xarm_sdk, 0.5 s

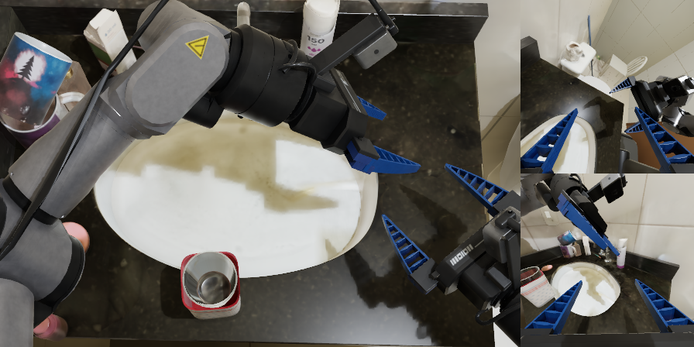R 367 -188 165, 75 62 -23, 64 -77 -1, 97. L 426 -147 204, -11 -84 -53, -80 -24 54, 101. Camera 129 -3 984, 31 1 -95, 2 -100 0
right.set_servo_cartesian([366.6, -188.5, 164.7, -178.6, -76.6, 38.5])
right.set_gripper_position(815)
left.set_servo_cartesian([426.0, -147.2, 203.6, 134.3, -40.5, -39.6])
left.set_gripper_position(850)

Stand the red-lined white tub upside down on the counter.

right.set_servo_cartesian([339.2, -140.2, 138.7, -177.3, -77.6, 51.0])
right.set_gripper_position(805)
left.set_servo_cartesian([426.1, -147.3, 203.6, 134.3, -40.6, -39.6])
